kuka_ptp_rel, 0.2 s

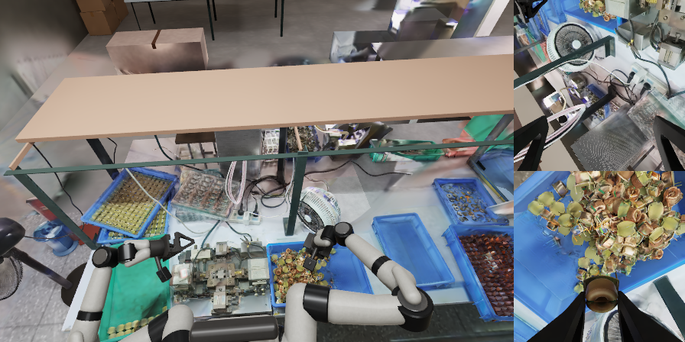R joints -18 104 -16 -134 -14 -32 -66, 343 -290 240, 1 0 -100, 53 85 0, 27. L joints 28 77 63 -128 8 -69 -49, 333 203 396, 34 -75 -57, 10 64 -77, 89. Camera -124 -57 1288, 67 -1 -74, -4 -100 -3

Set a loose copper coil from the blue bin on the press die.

R: GRIP(16.2)
L: PTP_REL {A1 0.05, A2 0.01, A3 0.06, A4 0.09, A5 -0.04, A6 -0.06, A7 0.08}
